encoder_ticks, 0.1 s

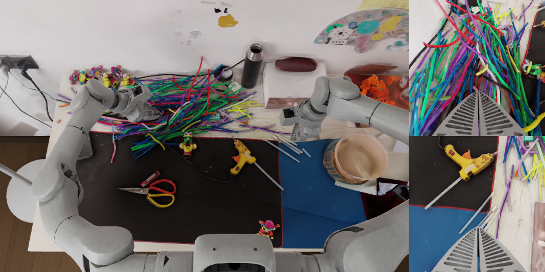R joints 55 -61 -124 -111 24 -37 57, 468 -262 102, -1 8 -100, 100 6 0, 0. L joints 5 51 52 -70 -16 23 -62, 602 235 30, 21 -49 -84, -92 -39 0, 0. Camera -15 40 1256, 39 1 -92, 0 -100 -1
2673,1349,635,790,2321,1625,2702,0,2107,2629,2643,1253,1866,2309,1347,0

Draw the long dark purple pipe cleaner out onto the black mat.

2674,1348,632,790,2320,1625,2702,0,2107,2629,2643,1252,1866,2310,1347,0
